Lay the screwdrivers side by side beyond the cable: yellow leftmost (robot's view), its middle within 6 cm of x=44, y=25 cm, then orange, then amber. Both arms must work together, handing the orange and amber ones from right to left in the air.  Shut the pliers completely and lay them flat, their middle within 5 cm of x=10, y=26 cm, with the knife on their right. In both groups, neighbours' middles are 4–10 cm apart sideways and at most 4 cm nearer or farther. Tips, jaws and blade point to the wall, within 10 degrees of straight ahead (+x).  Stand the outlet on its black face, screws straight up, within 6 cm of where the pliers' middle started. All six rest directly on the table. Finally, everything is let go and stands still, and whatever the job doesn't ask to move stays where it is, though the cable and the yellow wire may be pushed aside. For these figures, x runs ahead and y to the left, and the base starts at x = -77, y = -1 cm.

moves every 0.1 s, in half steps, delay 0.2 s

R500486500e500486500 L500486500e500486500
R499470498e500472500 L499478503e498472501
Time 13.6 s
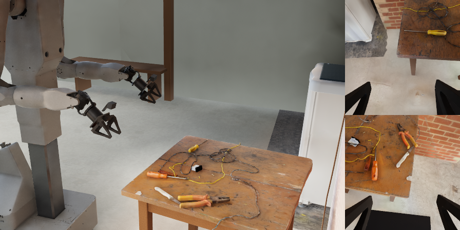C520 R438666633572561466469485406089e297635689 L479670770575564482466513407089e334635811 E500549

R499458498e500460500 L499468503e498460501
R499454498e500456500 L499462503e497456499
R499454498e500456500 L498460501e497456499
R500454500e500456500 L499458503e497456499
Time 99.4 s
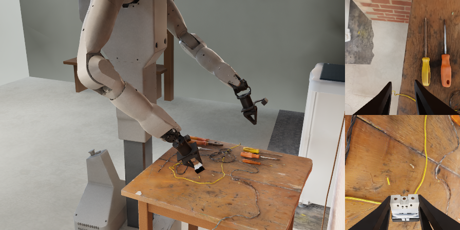C520 R530706639560577521580443481037e423590600 L609689727541590487468500405031e520601811 E500549

R495500458525536479490
R495500459527536481490
R499500465529534480490
R503498465527536479490
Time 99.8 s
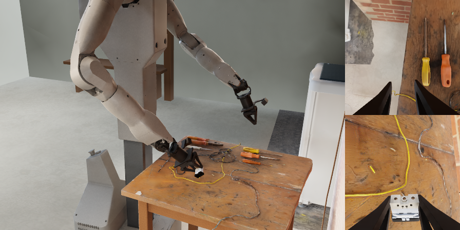C520 R529706628576563517562439451037e416592603 L609689727541590487468500405031e520601811 E500549

R503498463527536479490e478526541
R501498464529536478490
R497500465529538478490
R497502465527538479490
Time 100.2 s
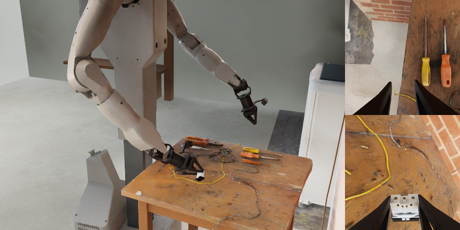C520 R531704617589546505533445424037e413596610 L609689727541590487468500405031e520601811 E500549

R500500466527538479490
R505498463527538479490
R506494460529536478490
R505494458528538476490
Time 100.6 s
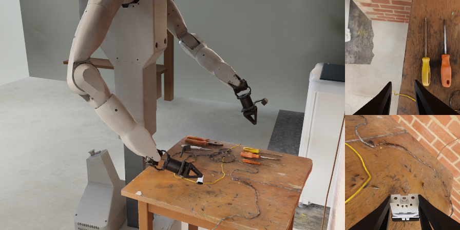C520 R531704611593535492508457410037e411601617 L609689727541590487468500405031e520601811 E500549

R504500461525536479490
R502508468525534481490
R503512476522528484490
R505516484517522486490
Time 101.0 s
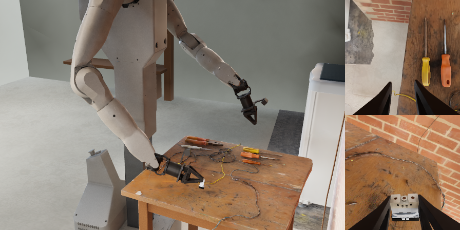C520 R531704600593524472478475406037e413606624 L609689727541590487468500405031e520601811 E500549

R506520485513518489490e526526548
R510520484513518489490e531526551
R509522489515518489490
R510526491513516489490
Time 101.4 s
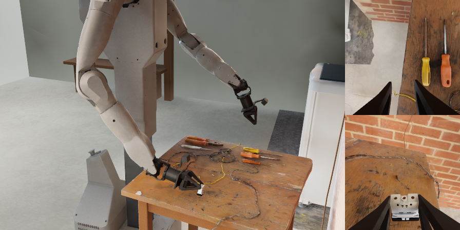C520 R530708594590520461463487408037e418611632 L609689727541590487468500405031e520601811 E500549

R508522491511514490490
R511514490510512491490
R511504496504506494490
R511498501e510506518
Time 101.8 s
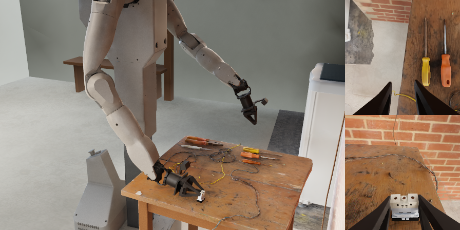C520 R530713592587519454454498411037e424614638 L609689727541590487468500405031e520601811 E500549

R507496502e502502514
R504498507
R501502510
R501502508
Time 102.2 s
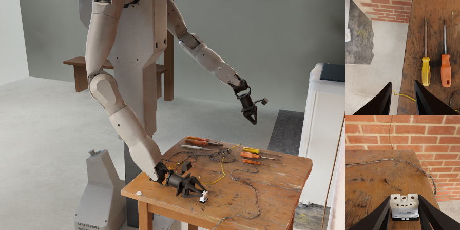C520 R532712590586517452452499412037e426615640 L609689727541590487468500405031e520601811 E500549

R501498504
hold
hold
hold
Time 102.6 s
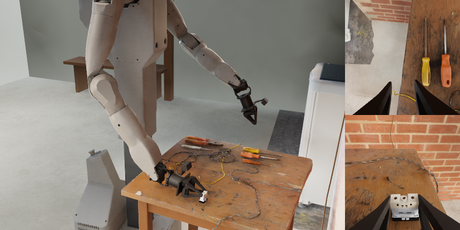C520 R532713591586517453452499412037e426615641 L609689727541590487468500405031e520601811 E500549

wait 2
R500502500
R501508502
R503510501
R504506499
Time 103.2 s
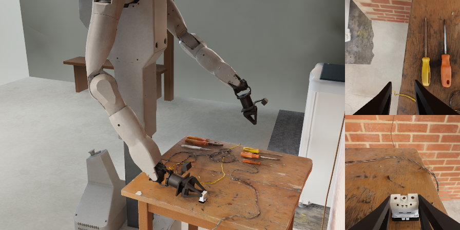C520 R531715592587518453453498412037e427615641 L609689727541590487468500405031e520601811 E500549

R508506498
R504510499e520506523
R500500500500500500490
R500500500
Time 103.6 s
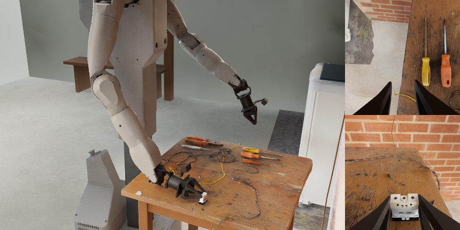C520 R533715591587516453453499412037e429616643 L609689727541590487468500405031e520601811 E500549

hold
R498500492
R498500494498500501524
R496500493498500501524
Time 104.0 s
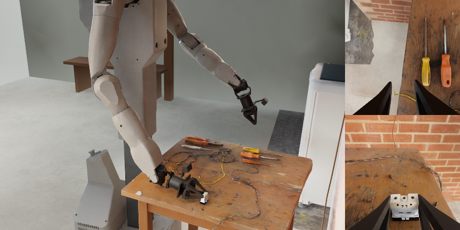C520 R533715592587516454454499411037e430617644 L609689727541590487468500405031e520601811 E500549

R496500493500502500521
R498498494
hold
Re496498493
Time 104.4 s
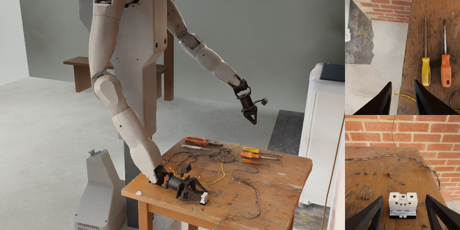C520 R532716592587517454454498411059e430617644 L609689727541590487468500405031e520601811 E500549

R502496499e496498493
R486486509
R463480514
R444462522503500510500
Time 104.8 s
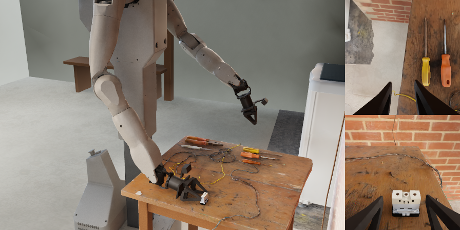C520 R533714593588516454454500411059e427616643 L609689727541590487468500405031e520601811 E500549

R428452524509500520500
R440430517510498524500e349450463
R461438509509498520500e390460473
R468426511512500523500e400452463
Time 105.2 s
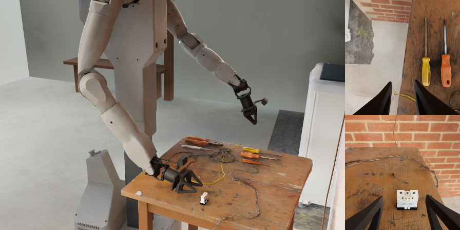C520 R524706597586526455454499411059e408610639 L609689727541590487468500405031e520601811 E500549

R476430516511500522500
R478438511510500518500
R482470504506500513500
R488490502
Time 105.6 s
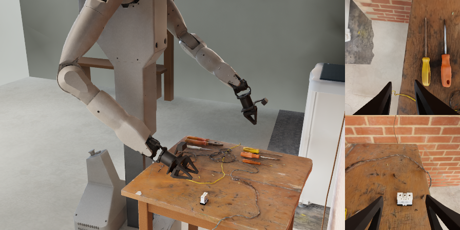C520 R522693598582539458454500411059e395604634 L609689727541590487468500405031e520601811 E500549

R490506501
R493506504
R496504506
R495504504
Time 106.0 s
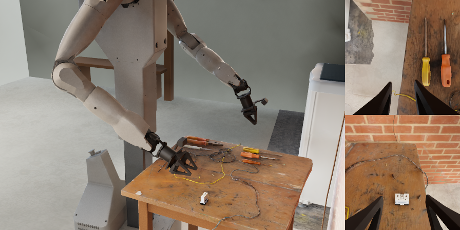C520 R521691597581540458455499411059e392602631 L609689727541590487468500405031e520601811 E500549

R497502503
hold
hold
hold
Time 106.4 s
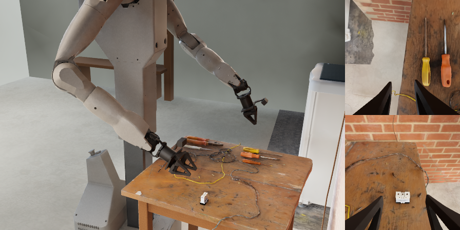C520 R521692597581541458454499411059e392602631 L609689727541590487468500405031e520601811 E500549

hold
hold
hold
hold
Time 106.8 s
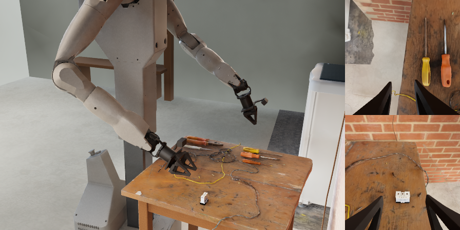C520 R521692598581541458454499411059e392602631 L609689727541590487468500405031e520601811 E500549

hold
hold
hold
hold
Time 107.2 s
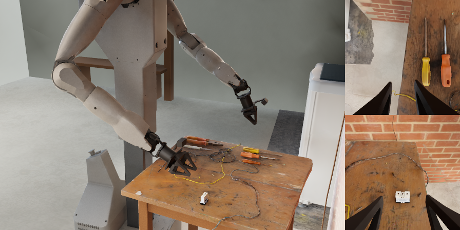C520 R521692598581541458454499411059e392602631 L609689727541590487468500405032e520601811 E500549

hold
hold
hold
hold
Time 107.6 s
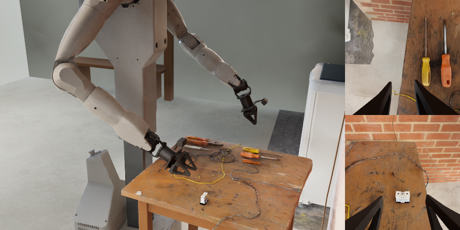C520 R521692598581541458454499411059e392602631 L609689727541590487468500405032e520601811 E500549

done
